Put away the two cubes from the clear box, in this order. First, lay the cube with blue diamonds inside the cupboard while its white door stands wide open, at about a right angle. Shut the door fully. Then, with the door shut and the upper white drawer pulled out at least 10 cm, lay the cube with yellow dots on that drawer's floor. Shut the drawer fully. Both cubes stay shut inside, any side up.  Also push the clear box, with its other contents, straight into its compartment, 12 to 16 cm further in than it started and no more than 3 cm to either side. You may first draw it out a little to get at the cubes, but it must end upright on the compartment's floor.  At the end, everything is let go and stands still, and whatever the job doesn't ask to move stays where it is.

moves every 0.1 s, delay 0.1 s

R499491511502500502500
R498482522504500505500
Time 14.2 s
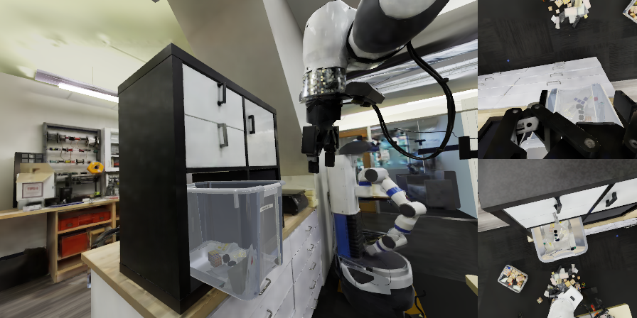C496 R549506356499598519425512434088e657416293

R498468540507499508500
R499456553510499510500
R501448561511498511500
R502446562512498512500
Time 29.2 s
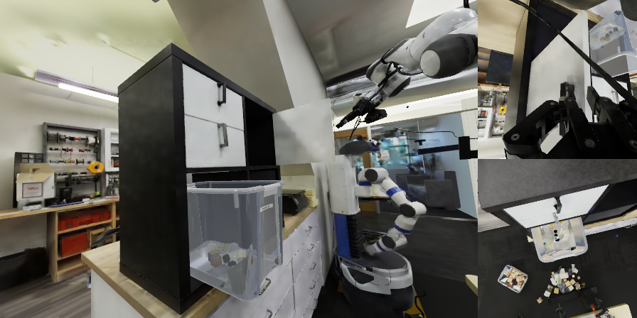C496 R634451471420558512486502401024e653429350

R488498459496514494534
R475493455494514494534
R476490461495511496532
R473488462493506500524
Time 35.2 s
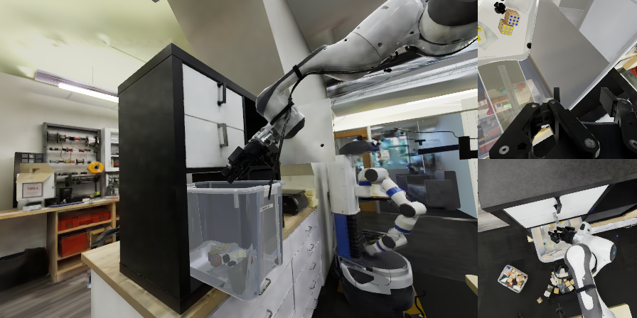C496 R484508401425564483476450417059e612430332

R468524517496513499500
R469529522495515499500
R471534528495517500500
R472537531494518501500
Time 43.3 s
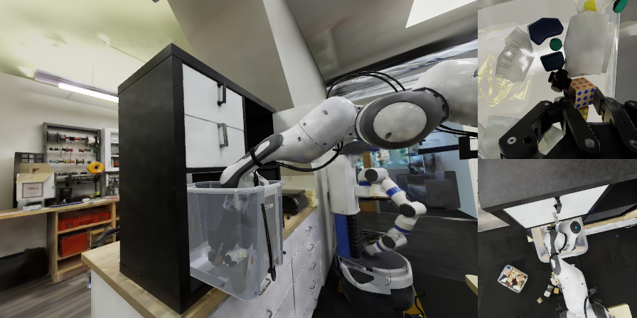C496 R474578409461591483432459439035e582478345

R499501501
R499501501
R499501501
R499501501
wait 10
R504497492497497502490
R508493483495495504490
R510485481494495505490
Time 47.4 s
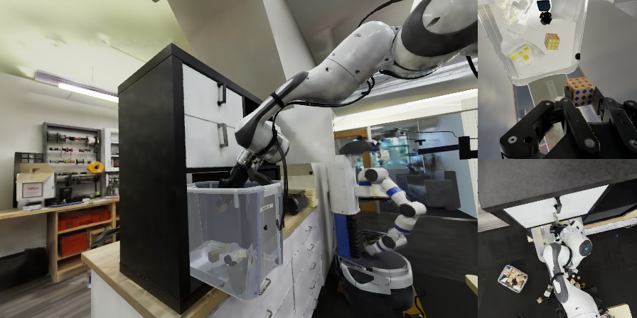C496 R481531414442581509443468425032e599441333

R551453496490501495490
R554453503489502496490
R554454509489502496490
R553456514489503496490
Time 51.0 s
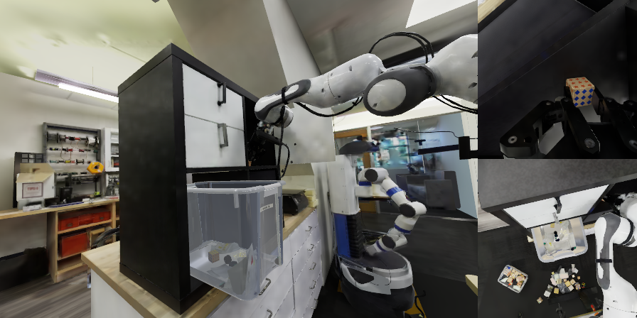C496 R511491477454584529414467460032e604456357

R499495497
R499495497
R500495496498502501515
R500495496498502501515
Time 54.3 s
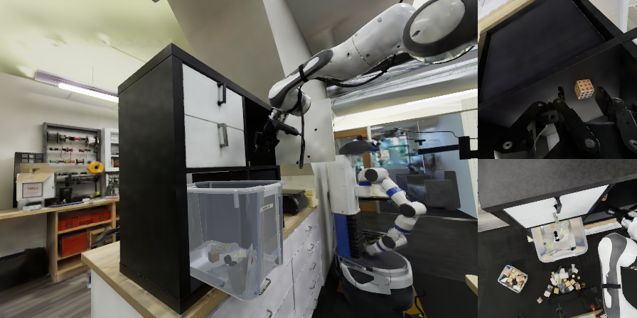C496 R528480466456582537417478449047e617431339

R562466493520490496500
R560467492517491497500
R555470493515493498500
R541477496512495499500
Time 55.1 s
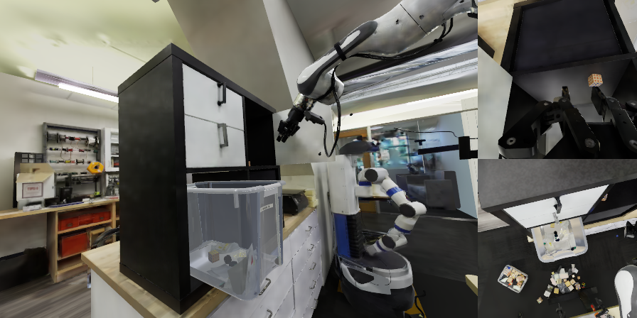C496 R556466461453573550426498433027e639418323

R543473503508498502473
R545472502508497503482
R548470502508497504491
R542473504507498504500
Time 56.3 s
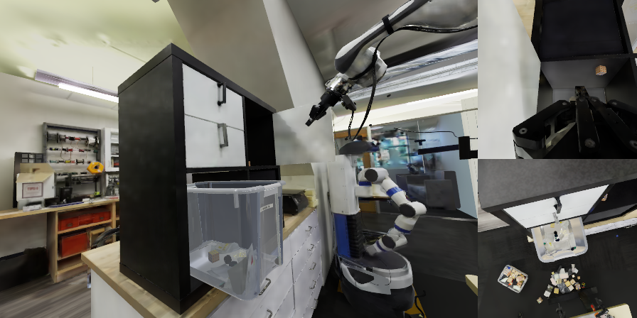C496 R587449456445565553432501427000e660416310

R550465505504498506500
R559459505505498506500
R569451507506498506500
R574444509507497506500
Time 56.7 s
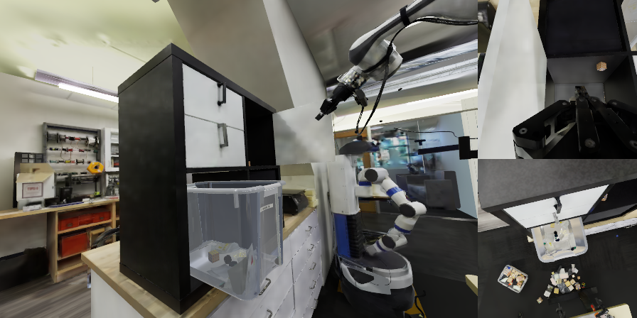C496 R602442454441562552434500425000e667417306

R555454509506498505500
R546459516506499504500
R539464524506500502500
R540463531506500501500
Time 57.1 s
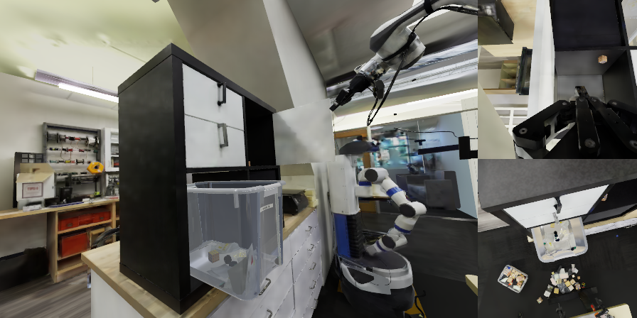C496 R616433454437558552436500423000e673418303

R532468530505500501500
R530470539505501500500
R528472547505502499500
R529472555505503497500
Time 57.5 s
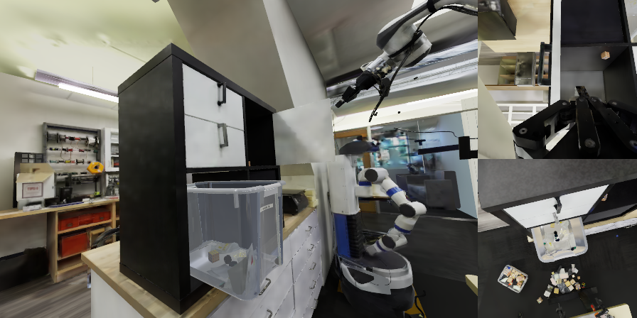C496 R625429457435556552438500422000e672418307

R525475558505504497500
R518476558506505496500
R501479549505506498500
R486481540505506499500
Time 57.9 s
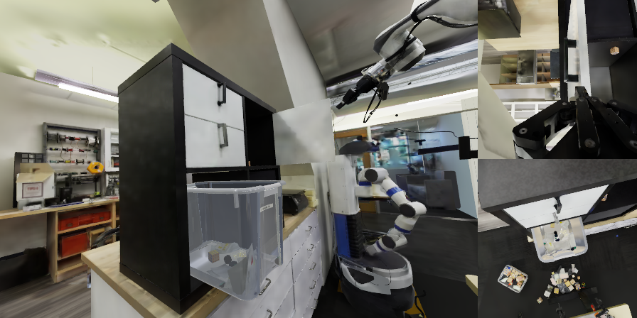C496 R632428468434554552437497423000e664417316

R476479526505505501500
R474476516505505503500
R479473502506506503500
R482472490506506504500
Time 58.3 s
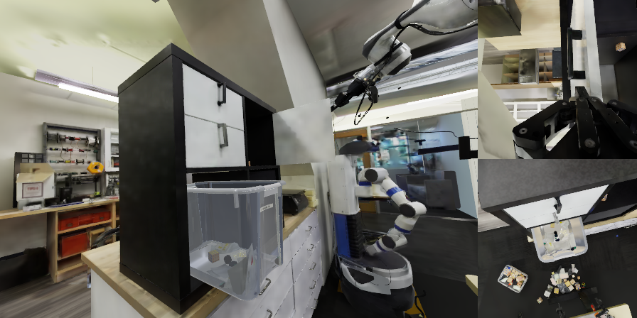C496 R624428473435554554435497424000e658417320

R482477478505506503500
R481479469504505502500
R479484466504504501500
R476488467503504501500
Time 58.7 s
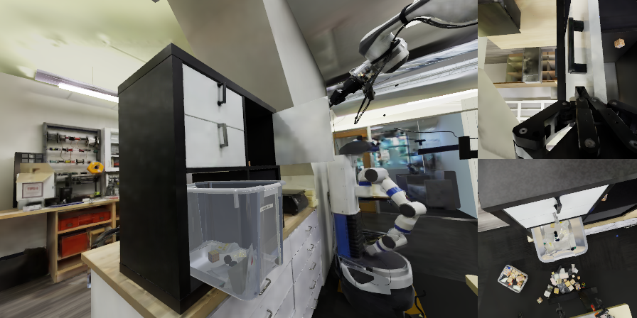C496 R616427467437554556433498426000e664417314

R482490476503504501500
R481492480502504501500
R479494482502505501500
R478494484502505501500
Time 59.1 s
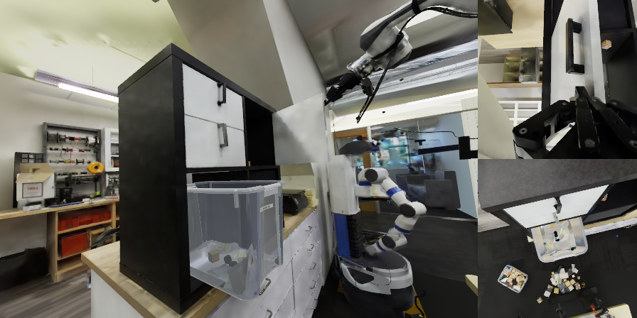C496 R606427457437554556433499426000e669417307

R473493485502504501500
R471492488502504501500
R470492490502504501500
R468491495501504502500
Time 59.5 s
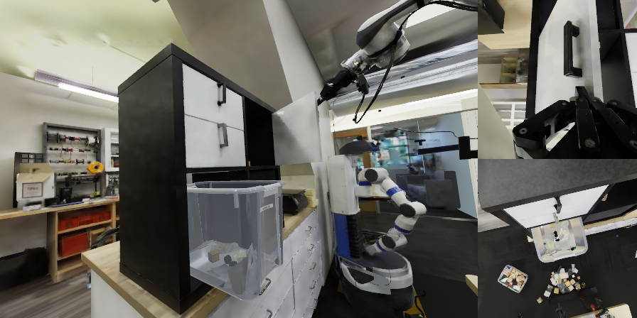C496 R593428448437555555434500425000e670417303

R467490498501504502500
R467489501501504502500
R465488506502504502500
R462487511502504502500
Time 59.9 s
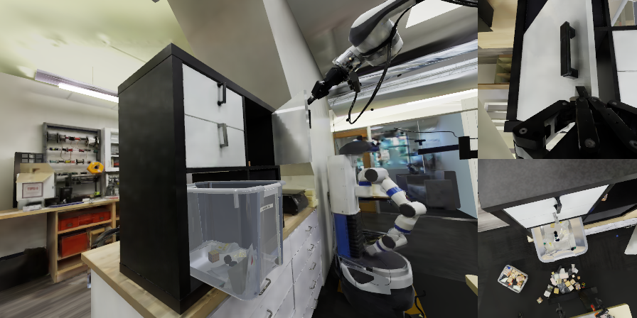C496 R581428443436555554435500424000e668417302

R461487514501504502500
R458486517501503502500
R456484520501503503500
R456482522501503503500
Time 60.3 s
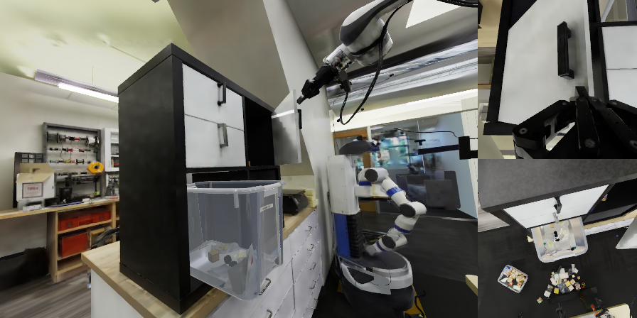C496 R569428439435555552437499422000e664416303

R454483524501503504500
R452483525501503504500
R452483526501503504500
R450484527501502504500
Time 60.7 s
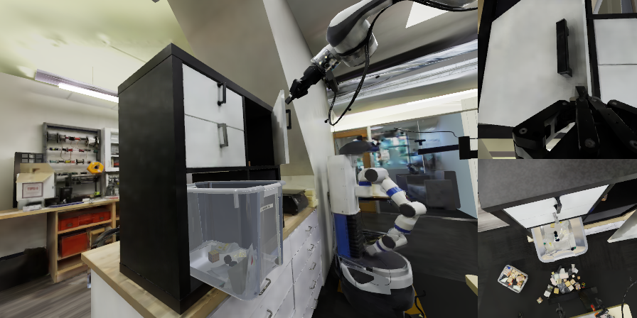C496 R554427439434556550439499421000e657416308

R449485529501502504500
R450486530500502504500
R449487533500502504500
R448488535500502503500
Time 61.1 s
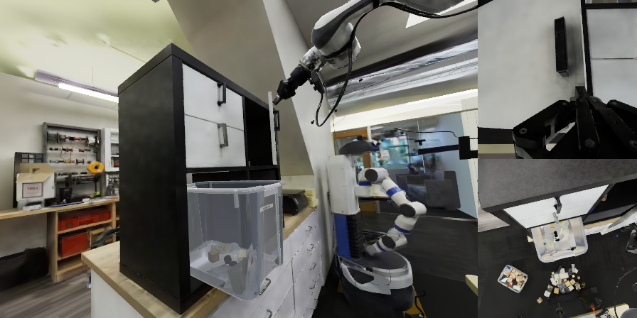C496 R542427440433556549441498420000e650416313

R452488535500501503500
R454489536
R459489536499501502500
R467489534
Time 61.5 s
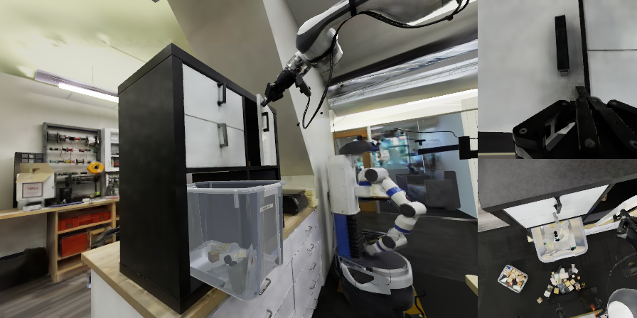C496 R529427443432556547442498419000e640417319

R471489533500501502500
R476489532
R480489531501502502500
R486490528501502502500
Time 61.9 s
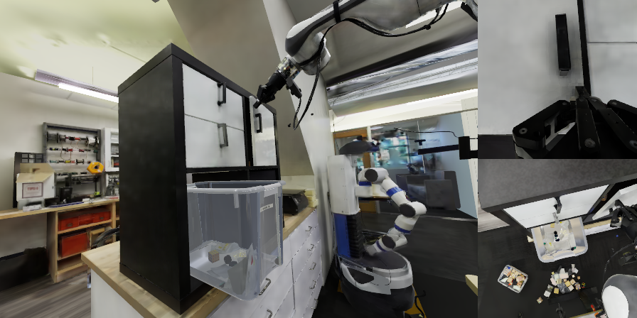C496 R522427447432557546443498418000e633419324

R487491526502502503500
R488491524502502503500
R488492523503501503500
R489492522503501503500
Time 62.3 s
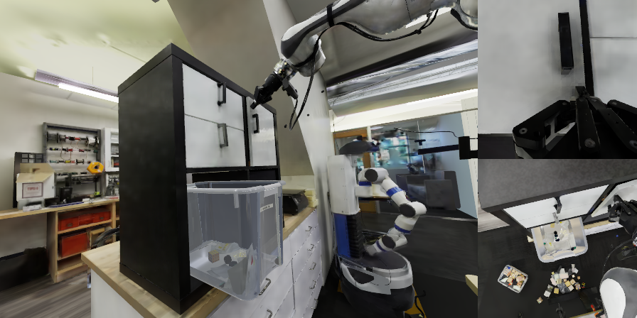C496 R519427449432557546443499418000e630421326

R489493522503501503500
R488493522504501502500
R490492521504501502500
R492492521504501502500
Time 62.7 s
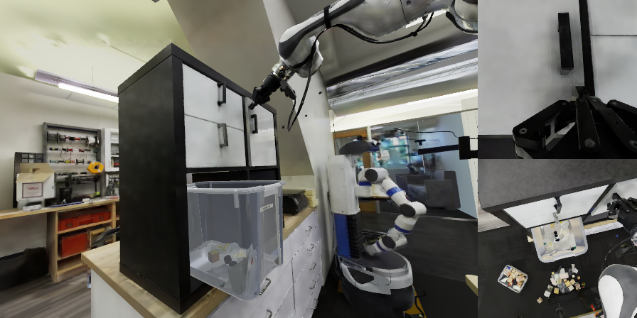C496 R517427450432556547443499418000e628422327

R494492520503501503500
R495492520503501503500
R496492519503501503500
R496492519503501503500
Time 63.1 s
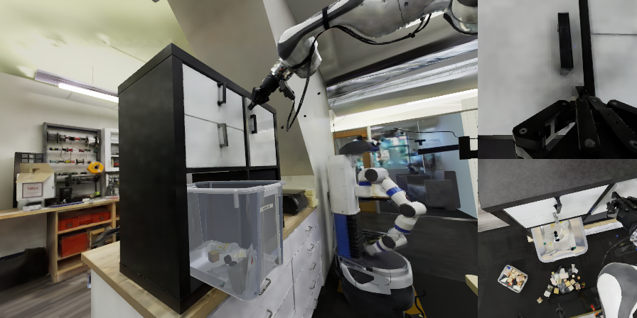C496 R516427450432556547443499418000e627422328

R496492517503501502500
R496491513503501502500
R496491507
R497493502
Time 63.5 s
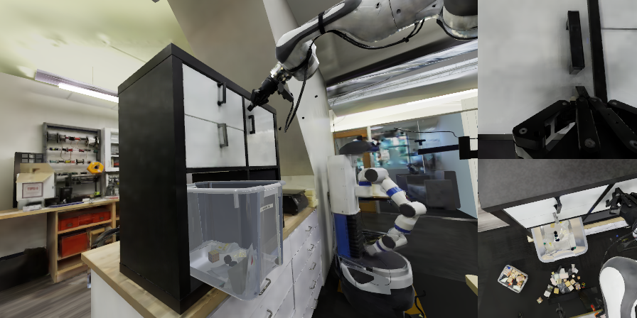C496 R516427454432555548442500418000e625423330

R497494501
R497495500
R497495500
R497495500
R496495500
R496495500
R496496500
R496496500
R496496500
R496496500
R506500490501501502500
R516505479500502503500
R520507475500503503500
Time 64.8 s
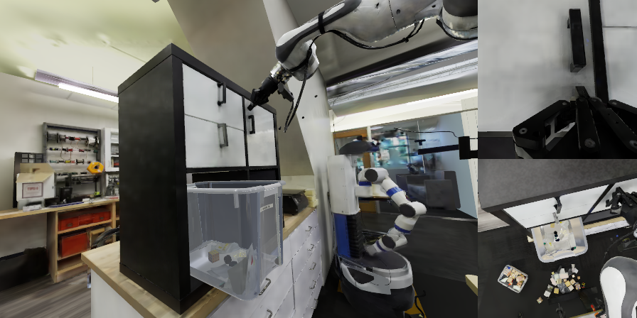C496 R516426455431554549442500419000e625423329

R524508460499502502540
R528506447498501500540
R529505441497501500540
R519504436496501500538
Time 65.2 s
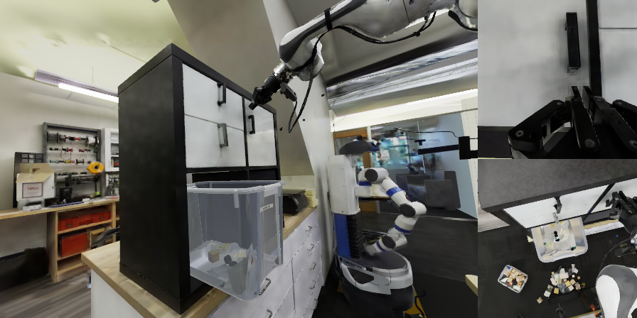C496 R519426450431550552440501420015e630420325

R508506434496501499529
R500508437496501499521
R492509440496501499512
R488510444496501498500
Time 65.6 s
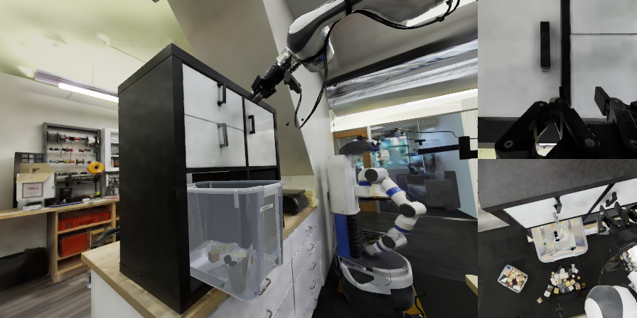C496 R518424436431551552440500420047e638417318

R486509447496502498500
R494509460497502499500
R494508461497502498500
R493508460497502498500
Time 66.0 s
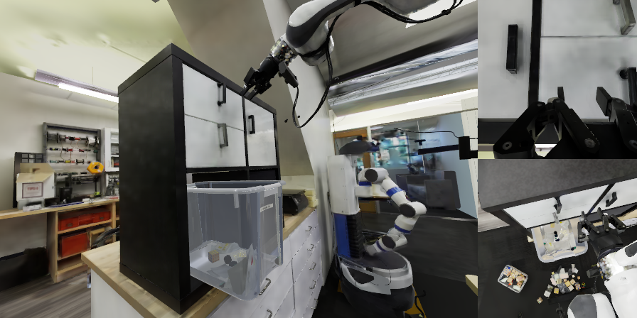C496 R510424424431552551440500420049e639417315

R490508455496502498500
R483508455496501497500
R479508459496501496500
R485508469496502496500
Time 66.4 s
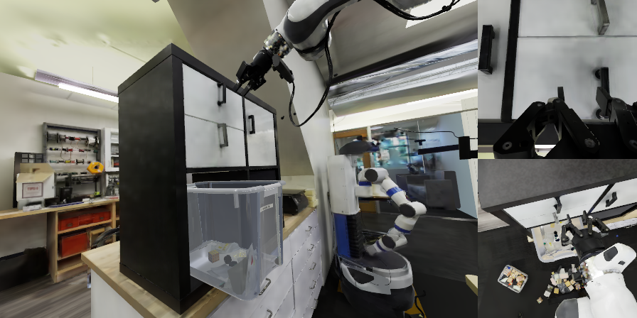C496 R502424414431553550441499419049e638417314

R480508484496502496500
R474510496496502496500
R473510505497502496500
R473510509498501496500
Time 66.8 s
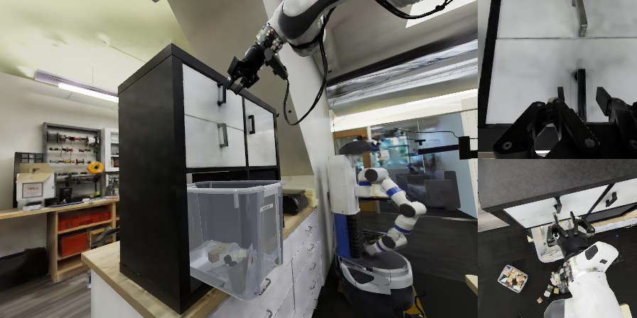C496 R495425409432555548442498419049e634418315

R478509510500500497500
R483507508501500498500
R491505504501500498477
R498502500501500498477
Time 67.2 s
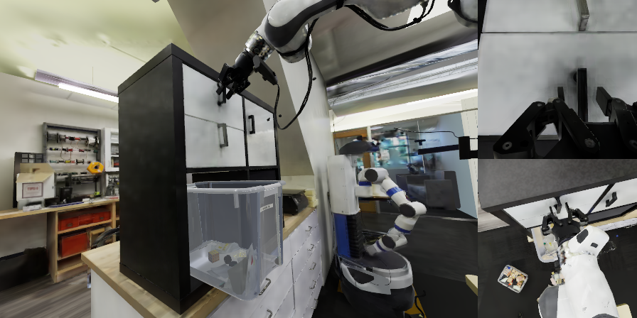C496 R487428412432556548442499419048e627420319

R502500497501500498479
R504500496501500498489
R504501495
R504501494
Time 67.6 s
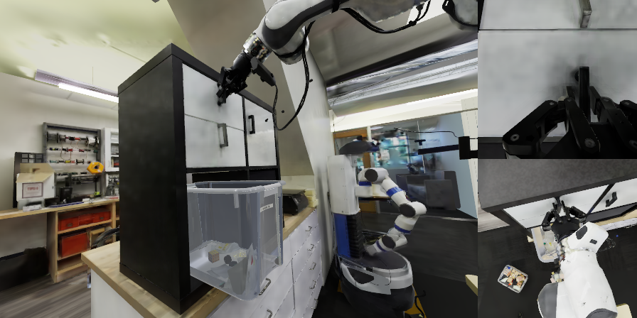C496 R486428413432555548442499419026e625421320

R504502495
R505502496
R506502497
R506502498
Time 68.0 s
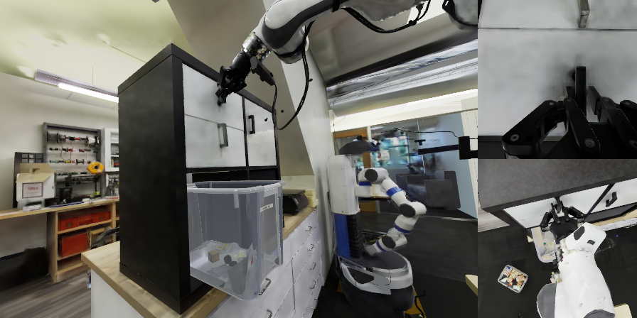C496 R485428412432555548443500418026e625421320

R506502498
R506502498
R505502498
R503502498
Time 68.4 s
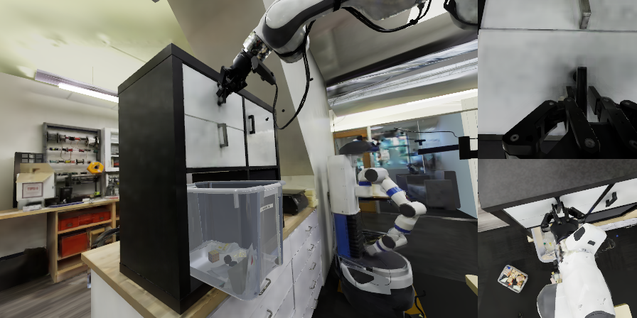C496 R486428412433556548442501418026e626421320

R502501499499500500474
R500501499499500500474
R499500500499500500476
R499500500499500500486
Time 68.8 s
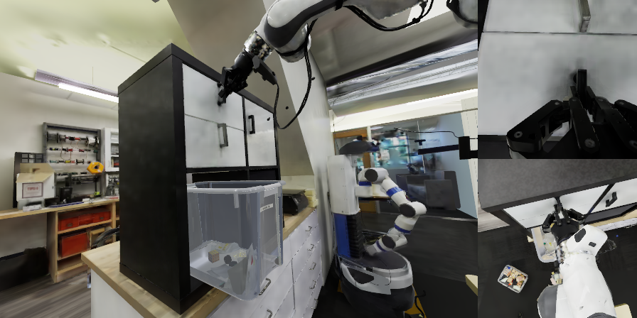C496 R487428412433556548442501418014e627420319

R499500500499500500487
R499500500499500500487
R499500500499500500487
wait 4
R505503495499501500490
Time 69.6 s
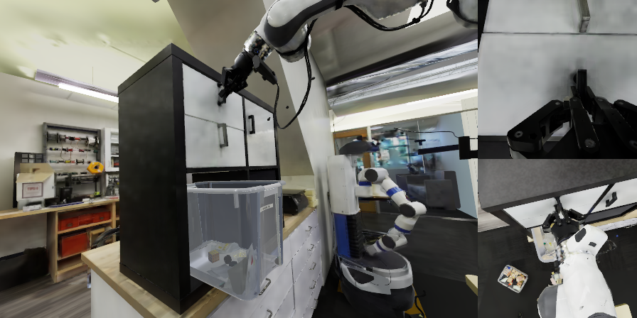C496 R487428412433557548442500419014e627420319

R512506489498501500490
R523507480498502501490
R535509472
R534509472
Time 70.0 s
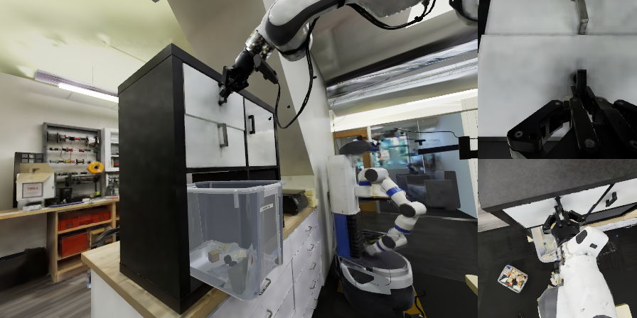C496 R489428411433557548441499419014e629419318

R540508468500501502490
R543507466501501503490
R538507469502501503490
R541506467502501502490
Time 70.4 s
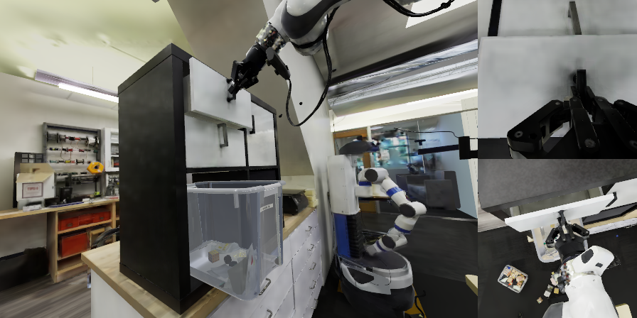C496 R498428404433557548441498419014e638417313

R543505466502501502490
R538504470
R538504470
R537504471
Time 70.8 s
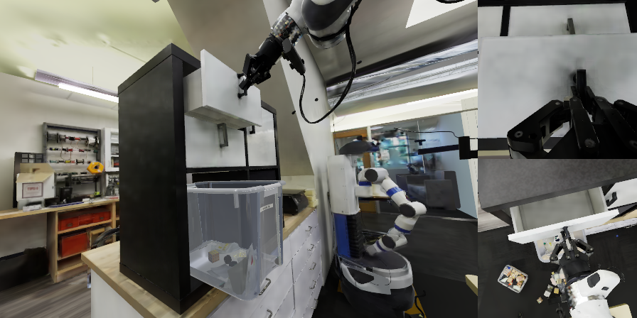C496 R509428396433556548440497420014e650415306

R534504473
R526504479
R523504482502500500490
R519504484
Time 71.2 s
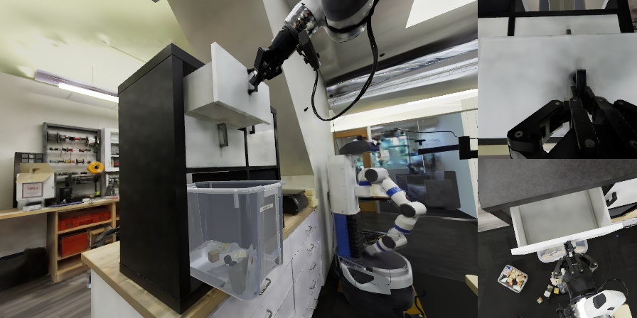C496 R516428391433556548440497420014e657415301

R517504486502500499490
R516505487
R513505489
R512503490502499498490
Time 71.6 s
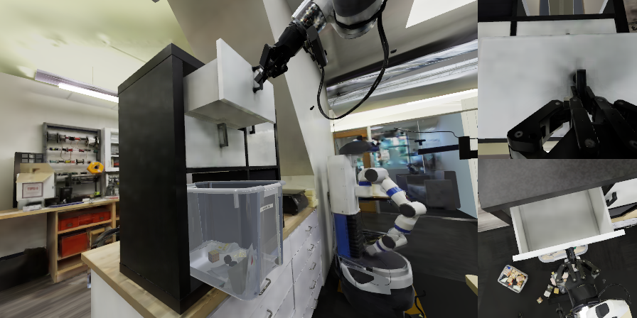C496 R520428389432556548441497420014e661416299

R512502490503499498490
R512501491503498498490
R512499490503498498490
R511499491503498498490
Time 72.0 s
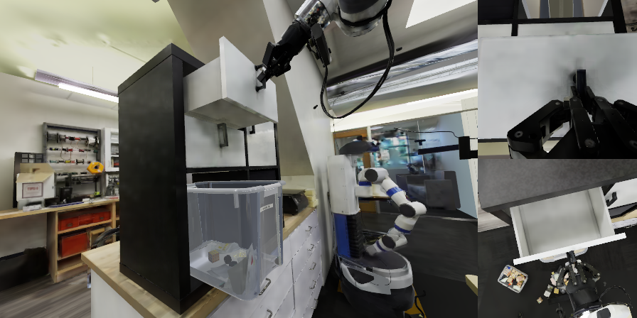C496 R522428387433557548441497420014e664416298

R509499493503498498490
R507499494504498498490
R506499495504498499490
R505499496504498499490
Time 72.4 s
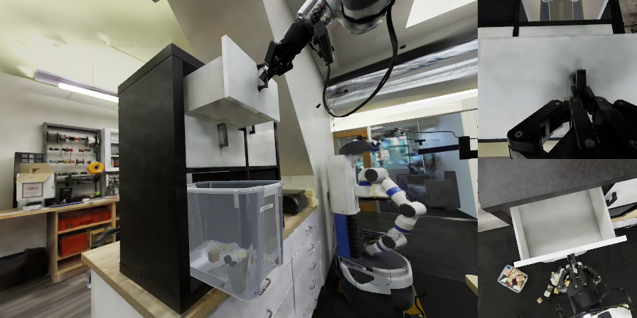C496 R523428386433557547441497420014e665417297

R504499496504498499490
R504499497504498499490
R503499498503498499490
R501499499
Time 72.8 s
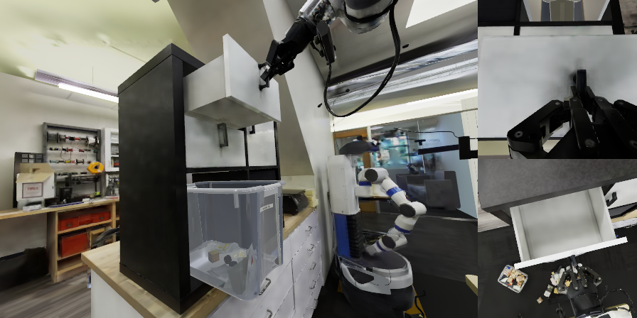C496 R524428386433557548441499419014e666417296

hold
R498499501
R498499501
R498499501
